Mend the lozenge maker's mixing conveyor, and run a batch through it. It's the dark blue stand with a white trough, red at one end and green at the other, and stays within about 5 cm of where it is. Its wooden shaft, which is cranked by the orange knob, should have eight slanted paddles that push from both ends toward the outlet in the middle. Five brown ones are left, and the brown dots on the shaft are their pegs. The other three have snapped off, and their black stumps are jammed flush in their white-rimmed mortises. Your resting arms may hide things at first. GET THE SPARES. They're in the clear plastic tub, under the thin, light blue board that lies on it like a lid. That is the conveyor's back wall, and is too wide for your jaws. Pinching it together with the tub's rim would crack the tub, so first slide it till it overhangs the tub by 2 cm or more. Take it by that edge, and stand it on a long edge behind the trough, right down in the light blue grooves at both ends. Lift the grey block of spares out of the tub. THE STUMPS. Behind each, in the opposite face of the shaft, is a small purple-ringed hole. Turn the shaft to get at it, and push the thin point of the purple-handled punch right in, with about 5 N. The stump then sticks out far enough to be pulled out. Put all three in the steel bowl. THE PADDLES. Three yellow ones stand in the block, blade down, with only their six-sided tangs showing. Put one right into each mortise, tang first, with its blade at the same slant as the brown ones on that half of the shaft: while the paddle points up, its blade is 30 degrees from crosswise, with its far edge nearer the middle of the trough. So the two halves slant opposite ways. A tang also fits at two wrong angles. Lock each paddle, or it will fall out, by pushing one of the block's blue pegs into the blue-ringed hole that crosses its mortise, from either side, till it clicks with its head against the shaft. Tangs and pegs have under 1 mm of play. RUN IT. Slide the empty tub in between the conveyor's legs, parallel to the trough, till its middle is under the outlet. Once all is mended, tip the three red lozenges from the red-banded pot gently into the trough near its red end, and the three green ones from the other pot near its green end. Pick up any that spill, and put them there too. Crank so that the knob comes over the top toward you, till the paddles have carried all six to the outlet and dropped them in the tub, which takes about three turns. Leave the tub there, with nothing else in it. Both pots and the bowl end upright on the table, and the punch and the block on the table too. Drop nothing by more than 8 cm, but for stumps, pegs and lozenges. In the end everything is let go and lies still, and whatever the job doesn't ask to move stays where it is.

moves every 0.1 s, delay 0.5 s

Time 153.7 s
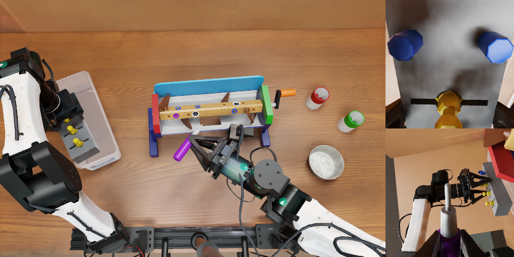C571 R496651294416500554490598485018 L407686312503600494581501558072

L472477459507466506490
L469478459507463507490
L468480460506462507490
L470487465505464506490
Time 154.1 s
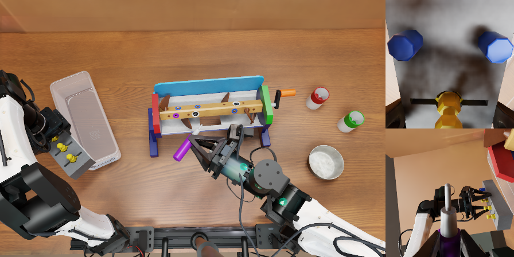C571 R496651294416500554491598485018 L401686298504600495564501577072

L471494470503466505490
L474498478503470505490
L476502483503472505490
L479509490502476505490
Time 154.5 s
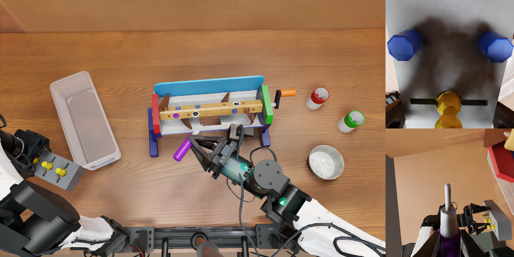C571 R496651294416500554491598485018 L392685285504600496534502594072

L482515495502478503490
L482524501501479503490
L481530504502479503490
L486533504501483503490
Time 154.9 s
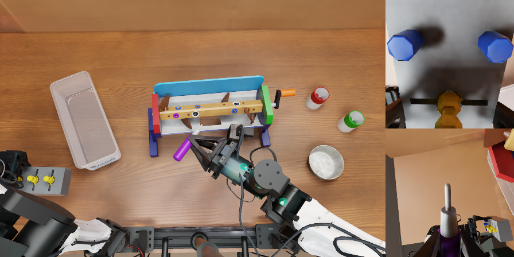C571 R496651294416500554491598485018 L383688274503600499498502600072

L490531502501488503490
L494526502501493503490
L494523502501496503490
L494510502501498503490
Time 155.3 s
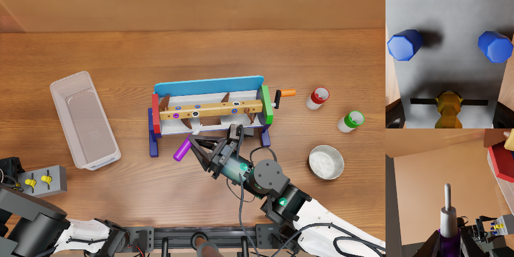C571 R496651294416500554491598485018 L376700272502600500472501596072

L494498502501499503490
L493497501500499503490
L493497501500499503490
L493497501500499503490
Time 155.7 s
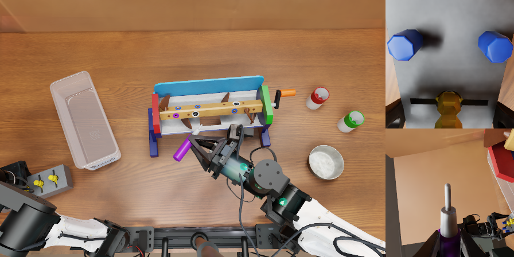C571 R496651294416500554491598485018 L375715272503600500463501593072

L493497501500499503490
L493497502500499503490
L493497502500499503490
L496495503501500505525
L499492505502500506525
L500490505501501505517
L497486505501501505500
L484465507503500508500
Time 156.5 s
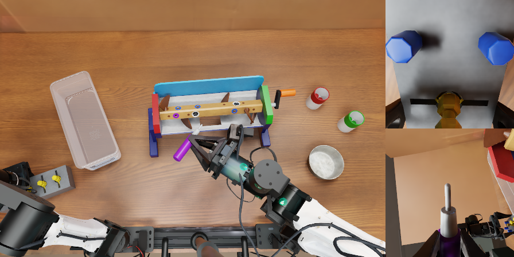C571 R496651294416500554491598486018 L375715272503600500463501593072

L475445508504499510500
L482430515505506513500
L491424519507512516500
L523432516506525516500
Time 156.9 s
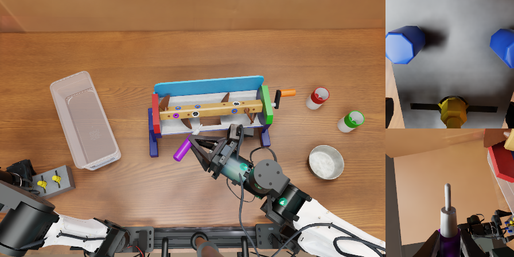C571 R496651294416500554491598486018 L377717272503600500462501593096

L546441516506536516500
L559443514506543517500
L561445512505546517500
L556436516508547521500
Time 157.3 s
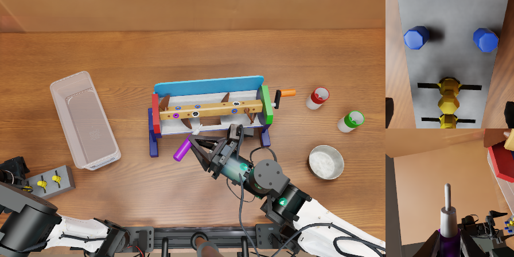C571 R496651294416500554491598486018 L376705272501600501464499593096

L554430519510548523500
L557433515511548522500
L559436511512547521500
L560437507514546520500
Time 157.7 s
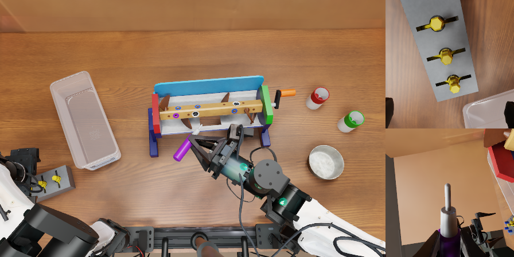C571 R496651294416500554491598486018 L394688277488599510502490599096

L561438503516545518500
L560442498518544516489
L560446495519542514489
L556451491519539511484
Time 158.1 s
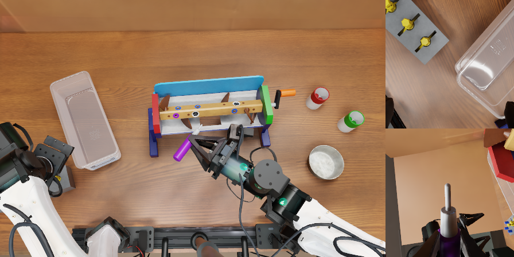C571 R496651294416500554491599486018 L415672281482595527552486584096

L551455488519534508490
L544458486519529504487
L540461487518526502491
L538464489517524501487
